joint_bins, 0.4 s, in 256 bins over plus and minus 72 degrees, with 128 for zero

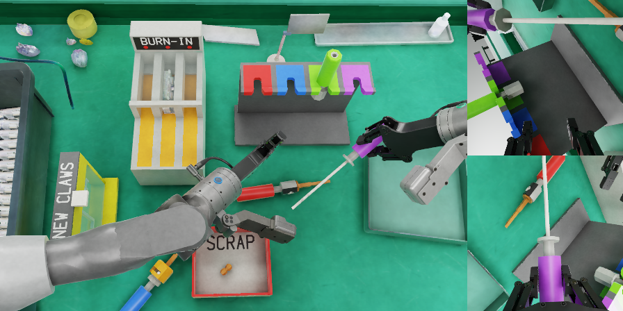R joints 35 58 -40 -85 -16 -45 59, 438 -241 177, 16 57 -81, 48 67 57, 26. L joints -47 34 89 -105 45 30 -18, 448 -69 166, 67 -60 -44, -19 44 -88, 42. Camera 155 24 838, 38 -3 -93, -2 -100 2

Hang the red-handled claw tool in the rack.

128 128 128 128 128 128 128 0 137 128 109 130 88 125 117 147
